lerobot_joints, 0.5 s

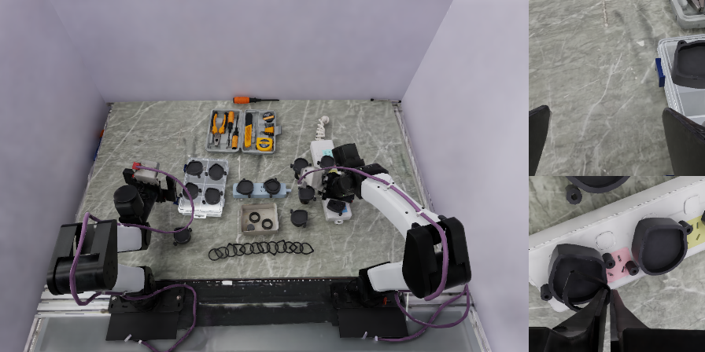R joints 15 78 49 -39 -4 -65, 283 -248 80, 35 17 -92, 93 -19 32, 3. L joints 6 79 9 59 14 7, 344 301 89, 97 -14 -18, -16 -98 -8, 88. Camera -185 -1 953, 52 -2 -85, -2 -100 1
{"right_j1.pos": 15.5, "right_j2.pos": 77.6, "right_j3.pos": 49.1, "right_j4.pos": -39.3, "right_j5.pos": -3.9, "right_j6.pos": -64.5, "right_grip.pos": 4, "left_j1.pos": 5.7, "left_j2.pos": 79.3, "left_j3.pos": 9.4, "left_j4.pos": 58.9, "left_j5.pos": 13.5, "left_j6.pos": 7.1, "left_grip.pos": 100}

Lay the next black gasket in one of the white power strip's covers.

{"right_j1.pos": 16.3, "right_j2.pos": 78.1, "right_j3.pos": 46.3, "right_j4.pos": -35.9, "right_j5.pos": -2.7, "right_j6.pos": -63.4, "right_grip.pos": 0, "left_j1.pos": 5.7, "left_j2.pos": 79.3, "left_j3.pos": 9.4, "left_j4.pos": 58.9, "left_j5.pos": 13.5, "left_j6.pos": 7.1, "left_grip.pos": 100}
